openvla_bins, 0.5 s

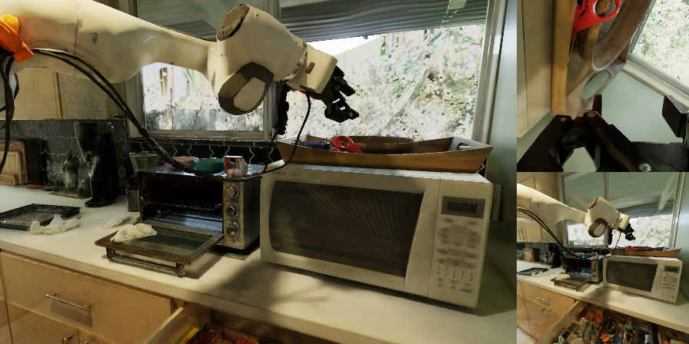R 217 -157 683, 76 26 59, 0 -92 40, 62. Camera 431, 0 -98 -18

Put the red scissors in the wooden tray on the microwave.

done
